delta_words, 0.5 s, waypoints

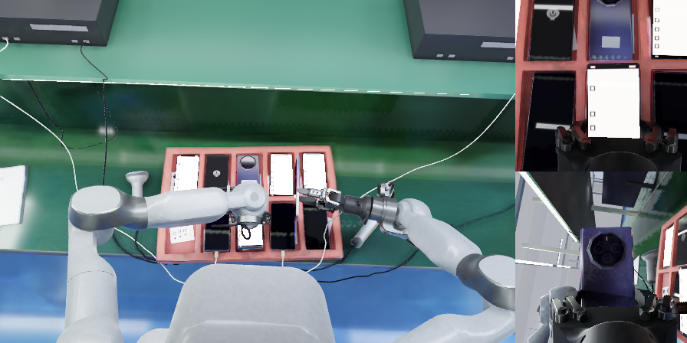R 124 1057 487, -98 -2 21, 2 99 17, 77. L -6 1249 478, -1 98 21, 100 0 2, 78. Camera 1314, 1 88 47, 100 -1 0

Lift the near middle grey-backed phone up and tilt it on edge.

R up 3 away 1 tipaway 0 close 41 L up 1 away 1 tipaway 0 close 41
